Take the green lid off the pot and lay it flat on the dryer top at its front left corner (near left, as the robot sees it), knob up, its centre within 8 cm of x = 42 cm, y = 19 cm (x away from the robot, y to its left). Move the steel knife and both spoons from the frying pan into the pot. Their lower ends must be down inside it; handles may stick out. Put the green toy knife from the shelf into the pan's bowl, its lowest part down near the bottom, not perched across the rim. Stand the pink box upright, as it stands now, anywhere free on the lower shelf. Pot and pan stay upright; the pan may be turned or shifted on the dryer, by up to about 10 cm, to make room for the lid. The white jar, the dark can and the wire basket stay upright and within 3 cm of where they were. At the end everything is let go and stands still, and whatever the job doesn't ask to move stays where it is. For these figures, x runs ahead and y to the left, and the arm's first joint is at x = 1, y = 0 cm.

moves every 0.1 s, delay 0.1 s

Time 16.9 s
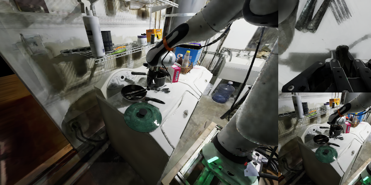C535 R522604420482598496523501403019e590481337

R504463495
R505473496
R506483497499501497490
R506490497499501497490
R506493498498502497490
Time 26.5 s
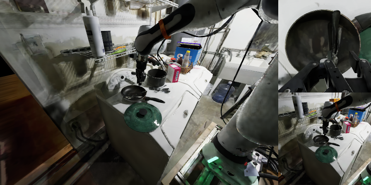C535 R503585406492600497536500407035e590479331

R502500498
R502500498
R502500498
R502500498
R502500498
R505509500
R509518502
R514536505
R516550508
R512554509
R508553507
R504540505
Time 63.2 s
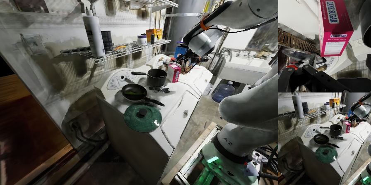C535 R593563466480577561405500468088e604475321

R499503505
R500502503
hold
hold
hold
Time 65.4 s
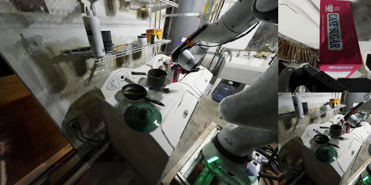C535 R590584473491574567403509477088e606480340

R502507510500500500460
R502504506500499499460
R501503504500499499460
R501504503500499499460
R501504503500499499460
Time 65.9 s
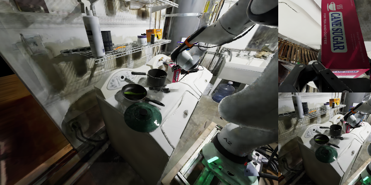C535 R591585476491573568403509477063e607481344

R500505502499500500460
R500504502499500500460
R500504502499500500460
R500496501
R500489500
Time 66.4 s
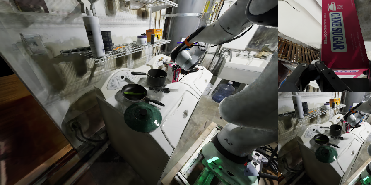C535 R591585476491573568403510477059e606482344

R500477499
R499466498
R498463495
R497464491499501503490
R497474487499501503490
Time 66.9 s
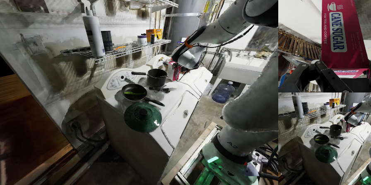C535 R591578480492573568404512476059e603481342

R498483485498501503490
R498490485498501503490
R499493486498501503490
R499493487498501503490
R499492487498501503490
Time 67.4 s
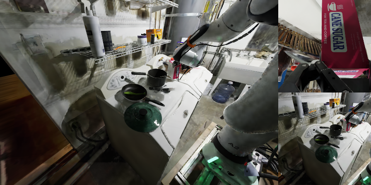C535 R591576479492573568404512476059e604480339

R499491489498501503490
R499492491
R500495494
R501499498
R501502500
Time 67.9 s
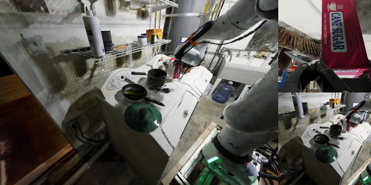C535 R591574476490574567403509476059e604478335

R501503503
R500503503
R500502504
R500502504
R500502504
R500502504
R500502504
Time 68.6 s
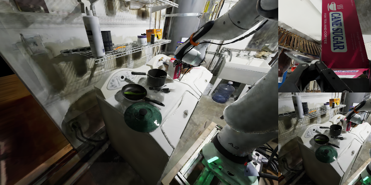C535 R591574475490574567403509476059e605478335

R500501504
R500499504
R500498504
R500498503
R500499502
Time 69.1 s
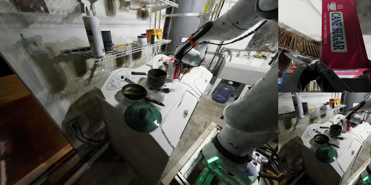C535 R591574476490574567403509476059e605478336

hold
hold
hold
R498488500
R496475499
R487454498500499500490
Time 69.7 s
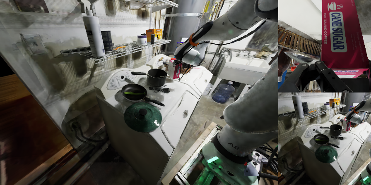C535 R591573477491574567403510476059e605478335

R479437493499498501490
R467425488498496502490
R459420485497495503490
R452421483497493503490
R447426483497492502490
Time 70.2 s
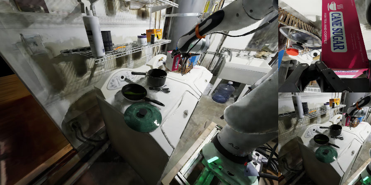C535 R581551478487573567405509472059e606476327

R445430485496492502490
R445433487496492501490
R445434489496492501490
R445435490496492501490
R440439490496491501490
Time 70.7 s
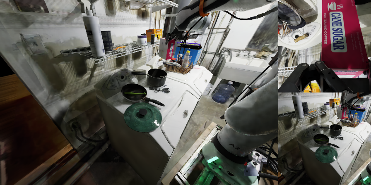C535 R561524474478574564408507460059e606475321

R435443491496490502490
R427455493496489502490
R420465495495488503490
R415478502495489503490
R413486508495490503490
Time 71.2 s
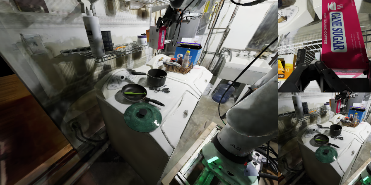C535 R537504470469575559415505448059e603476324

R419494520495492503490
R426499529496495502490
R434503539497498501490
R438505545
R440506546
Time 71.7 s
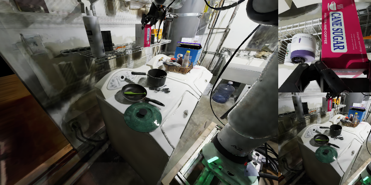C535 R510503476462575553420501440059e594482340

R441506546
R455509535
R468511525
R482509514
R491507505
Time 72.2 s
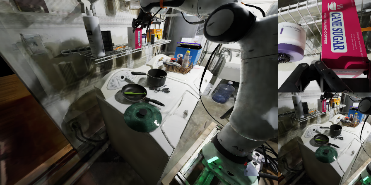C535 R494509489461576552420501440059e582495358

R495502499
R496502497
R496502497499500499529
R496501497499500499529
R496501497499500499529
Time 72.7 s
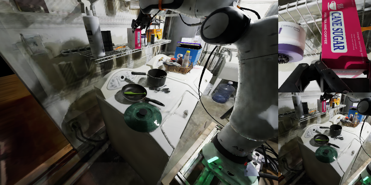C535 R494509490461576552420500440066e581497360

R496502497499500499521
R496504497499500499512
R496504498
R498503498
hold
